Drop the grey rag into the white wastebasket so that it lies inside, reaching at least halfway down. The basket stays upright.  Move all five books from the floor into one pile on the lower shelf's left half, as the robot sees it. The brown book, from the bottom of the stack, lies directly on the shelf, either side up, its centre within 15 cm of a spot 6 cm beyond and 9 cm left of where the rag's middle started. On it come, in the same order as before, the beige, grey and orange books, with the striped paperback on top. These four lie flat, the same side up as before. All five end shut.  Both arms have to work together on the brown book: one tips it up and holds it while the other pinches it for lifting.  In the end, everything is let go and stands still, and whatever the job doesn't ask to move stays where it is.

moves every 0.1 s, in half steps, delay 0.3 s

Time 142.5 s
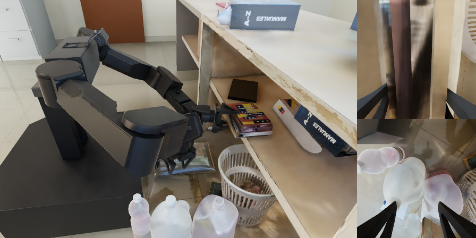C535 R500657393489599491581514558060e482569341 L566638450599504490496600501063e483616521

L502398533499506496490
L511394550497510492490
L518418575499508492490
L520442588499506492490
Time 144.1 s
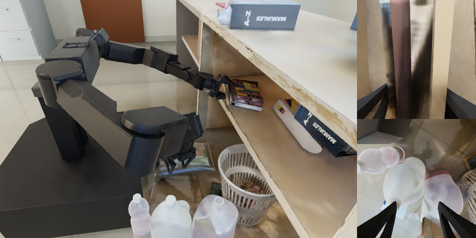C535 R500657393489599491581514558060e482569341 L570626490593522471478598502063e472598557

L531446595499502492490
L533450597501500490490
L535450600499500490490
L535452600499500490490
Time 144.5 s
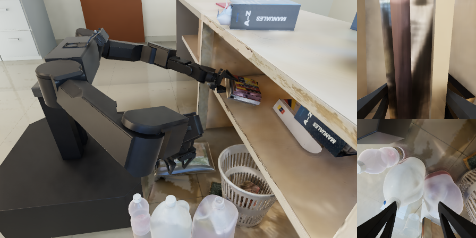C535 R500657393489599491581514558060e482569341 L573626504591523465477597503063e468595563

L536458594501498490490
L533460583501498490490
L529466571501496492490
L522466549501496492490
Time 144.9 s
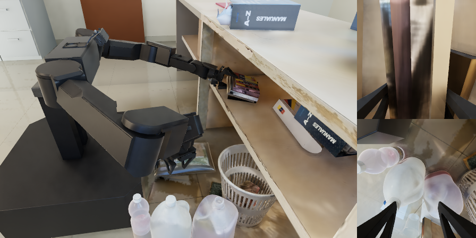C535 R500657393489599491581514558060e482569341 L577628517589523460476597503063e467593565

L516474530501498492490
L514482518501498492490
L513488510501498494490
L510492499
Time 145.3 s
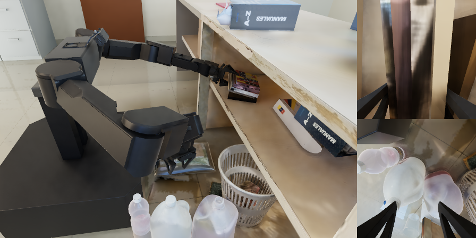C535 R500657393489599491581514558060e482569341 L580628526589522460477597503063e467593565

L507494491
L505500491
L501504490
L501510492
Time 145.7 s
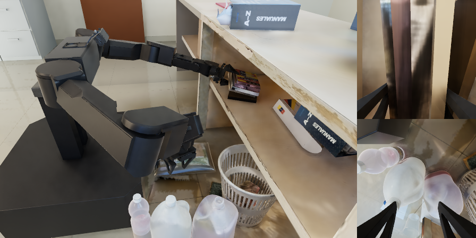C535 R500657393489599491581514558060e482569341 L582629530590521462478598504063e467593564

L501510490
L500506486
L500506486
L500506488
